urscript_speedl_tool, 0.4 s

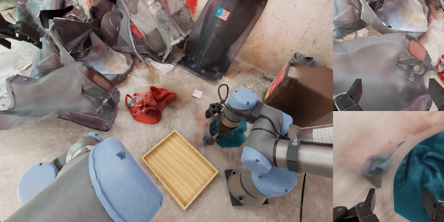R 258 725 332, 0 100 0, 77 1 64, 65. L -427 330 455, -2 89 46, 100 0 3, 87. Camera 755, 2 83 55, 100 -2 0

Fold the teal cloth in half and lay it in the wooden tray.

speedl(in_tool([0.000, 0.000, 0.010, 0.00, 0.00, 0.00]), a=5) # right
rq_move(65) # right
speedl(in_tool([0.000, 0.000, 0.000, 0.00, 0.00, 0.00]), a=5) # left
rq_move(1) # left
